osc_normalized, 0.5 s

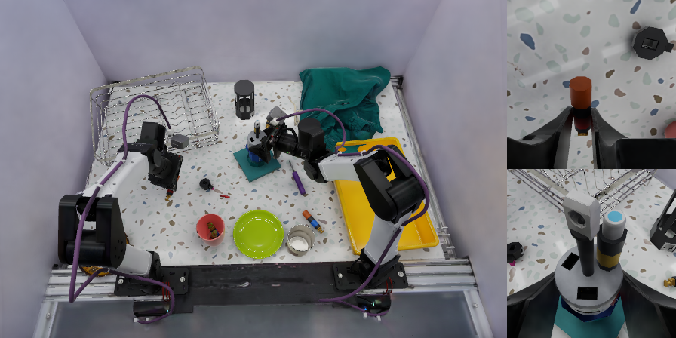R 389 4 130, 50 85 -17, 86 -51 0, 60. L 272 266 67, 29 -14 -95, -34 -94 4, 17. Camera -178 23 961, 49 -1 -87, -3 -100 0

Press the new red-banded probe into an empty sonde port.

[0.000, 0.000, 0.000, 0.000, 0.000, 0.000, 0.55, 0.121, -0.285, 0.223, -0.268, -0.452, -0.092, 1.00]
